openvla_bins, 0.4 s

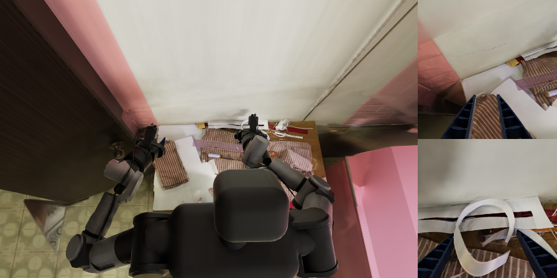R 198 -38 1356, 5 -35 94, 100 4 -4, 89. L -209 -3 1186, 29 -49 82, 93 33 -13, 29. Camera 1307, -2 -33 -94

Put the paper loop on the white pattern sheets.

127 128 128 128 127 129 201 128 128 128 128 128 128 76
